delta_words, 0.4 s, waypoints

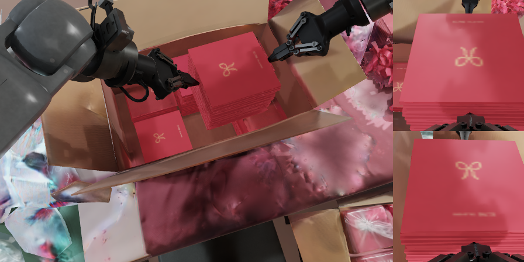R 172 499 356, -70 70 -15, -29 -9 95, 0. L 20 501 300, 69 69 24, 33 -1 -94, 0. Camera 910, 4 93 36, 100 -4 0

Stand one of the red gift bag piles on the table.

R right 11 up 48 near 41 tipnear 1 ccw 2 tipleft 3 L right 29 up 48 near 32 tipaway 2 cw 1 tipright 3
